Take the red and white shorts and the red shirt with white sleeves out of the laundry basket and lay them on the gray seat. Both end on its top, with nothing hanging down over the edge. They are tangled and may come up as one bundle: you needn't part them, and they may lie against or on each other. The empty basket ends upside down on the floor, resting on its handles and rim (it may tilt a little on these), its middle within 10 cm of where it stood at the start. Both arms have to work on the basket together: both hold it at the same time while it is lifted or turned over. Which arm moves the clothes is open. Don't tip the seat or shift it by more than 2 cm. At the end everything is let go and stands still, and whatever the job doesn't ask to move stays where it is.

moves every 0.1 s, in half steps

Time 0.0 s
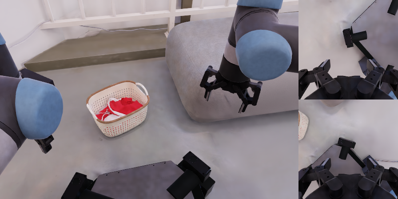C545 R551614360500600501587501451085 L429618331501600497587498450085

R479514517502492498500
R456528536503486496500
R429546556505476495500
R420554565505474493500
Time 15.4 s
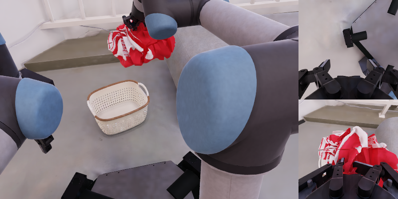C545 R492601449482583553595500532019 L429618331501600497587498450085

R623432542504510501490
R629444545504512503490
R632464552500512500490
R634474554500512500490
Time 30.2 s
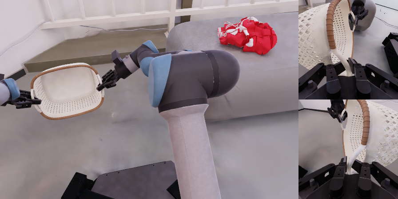C545 R442673444420553473481521596009 L382673422582549529544479413006

R478530487535482521491 L440534479539524510494
R477534489537482522490 L444540480539524510492
R478538487537484522490 L446542480541524510491
R479542489538484520490 L450546483541524508491
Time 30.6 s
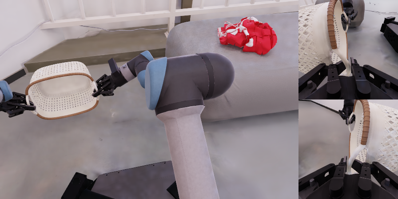C545 R437679440416547474468496595010 L374679420584547527529504404010

R478546487538484518490 L452550483541524508491
R478550487538484518490 L456554483539524508490
R478554485538484518490 L458556484541524510490
R480560483538486516490 L462560486541524508490
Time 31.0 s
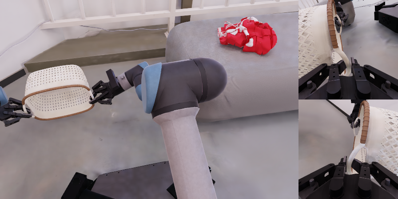C545 R432687437413543476461470587010 L368688418586543526513530405011

R480564483540486516490 L465560489541524508490
R482568483540486514490 L469566489542524506490
R482570483540484514490 L471568490543522508490
R484576484540486514490 L475574490544522506490
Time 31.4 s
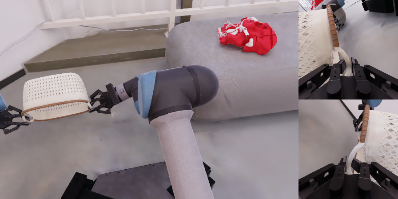C545 R428700434411540479458443570011 L362701416588540524496557418012

R484580484540486514490 L477574491543522508490
R488580486541486512490 L481576493542522506490
R490576486539486510490 L485574494540520506490
R492570489535488509490 L488570496536518505490
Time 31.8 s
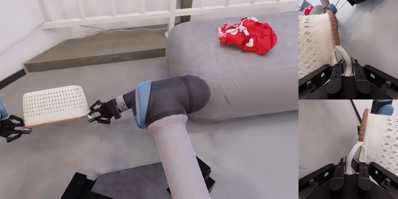C545 R426714432410538481458424550011 L360715415590538522484575436013

R491566491531490509490 L488564496534516505490
R493558491527492508490 L490554497528514504490
R493550493523492505490 L492548497524512504490
R495540493518494505490 L494538497518508503490
